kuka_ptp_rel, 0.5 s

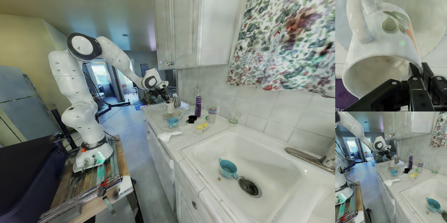R joints -10 3 17 -130 -9 158 16, 624 76 377, 43 0 -90, 2 100 2, 8. Camera 154 -693 656, 47 79 -39, 84 -54 -6

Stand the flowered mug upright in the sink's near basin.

PTP_REL {A1 -7.37, A2 0.93, A3 -6.23, A4 1.98, A5 -7.95, A6 -2.58, A7 14.21}
GRIP(0.1)
